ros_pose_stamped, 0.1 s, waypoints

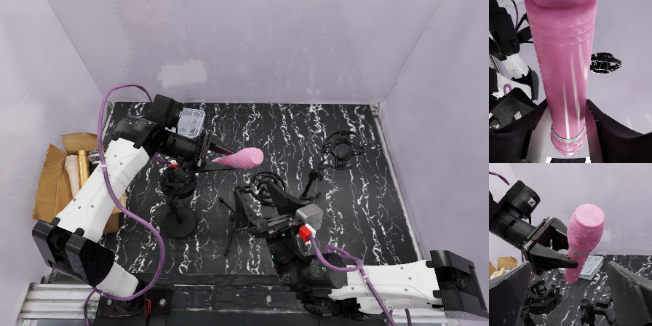R 177 -22 375, 86 32 39, 44 -86 -27, 77. L 279 36 322, 0 -84 -55, 93 -20 30, 33. Camera -82 4 899, 53 0 -85, 1 -100 1
right_pose: {position: {x: 0.1770, y: -0.0219, z: 0.3753}, orientation: {x: -0.551, y: -0.016, z: -0.791, w: 0.266}}
right_gripper: {position: 0.0770}
left_pose: {position: {x: 0.2794, y: 0.0359, z: 0.3222}, orientation: {x: 0.726, y: 0.497, z: -0.270, w: 0.391}}
left_gripper: {position: 0.0334}

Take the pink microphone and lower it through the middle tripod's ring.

right_pose: {position: {x: 0.1772, y: -0.0221, z: 0.3748}, orientation: {x: -0.553, y: -0.021, z: -0.789, w: 0.268}}
right_gripper: {position: 0.0779}
left_pose: {position: {x: 0.2698, y: 0.0364, z: 0.3397}, orientation: {x: 0.724, y: 0.478, z: -0.281, w: 0.410}}
left_gripper: {position: 0.0000}
